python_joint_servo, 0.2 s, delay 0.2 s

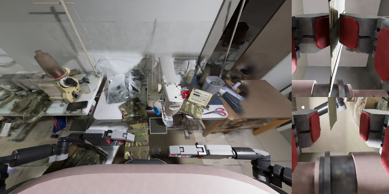R joints -122 41 -120 94 -40 62 -55, 189 -125 183, 4 99 -10, 0 -10 -99, 59. L joints -93 -58 153 -57 24 -73 -120, 251 59 179, -4 -100 6, 2 6 100, 6. Torso joints 49. Base. Camera 81 -1 750, 64 0 -77, 0 -100 0
right.servo_j([-2.131, 0.719, -2.100, 1.632, -0.693, 1.079, -0.955])
right.gripper.move(0.059)
left.servo_j([-1.618, -1.016, 2.676, -1.003, 0.427, -1.278, -2.088])
left.gripper.move(0.006)
torso.move(0.049)
base.move(0.000, 0.000, 0.000)

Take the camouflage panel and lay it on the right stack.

right.servo_j([-2.135, 0.718, -2.098, 1.632, -0.693, 1.076, -0.953])
left.servo_j([-1.672, -1.102, 2.663, -0.926, 0.503, -1.310, -2.133])
left.gripper.move(0.005)
base.move(0.000, 0.000, -0.001)
